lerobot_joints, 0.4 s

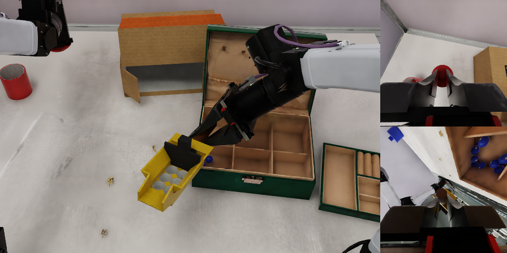R joints 27 96 61 -29 -46 64, 242 -20 133, -5 78 -62, -45 -57 -68, 18. L joints -6 115 77 12 -15 -8, 563 306 121, 89 20 -42, 23 -97 1, 19. Camera -246 -5 699, 67 0 -74, 1 -100 1
{"right_j1.pos": 26.5, "right_j2.pos": 96.3, "right_j3.pos": 61.3, "right_j4.pos": -28.9, "right_j5.pos": -45.8, "right_j6.pos": 64.0, "right_grip.pos": 22, "left_j1.pos": -6.1, "left_j2.pos": 115.2, "left_j3.pos": 77.1, "left_j4.pos": 12.2, "left_j5.pos": -15.3, "left_j6.pos": -7.6, "left_grip.pos": 23}

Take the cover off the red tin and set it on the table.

{"right_j1.pos": 26.5, "right_j2.pos": 96.3, "right_j3.pos": 61.3, "right_j4.pos": -28.9, "right_j5.pos": -45.8, "right_j6.pos": 64.0, "right_grip.pos": 6, "left_j1.pos": -8.2, "left_j2.pos": 122.8, "left_j3.pos": 75.5, "left_j4.pos": 25.5, "left_j5.pos": -16.6, "left_j6.pos": -7.9, "left_grip.pos": 9}
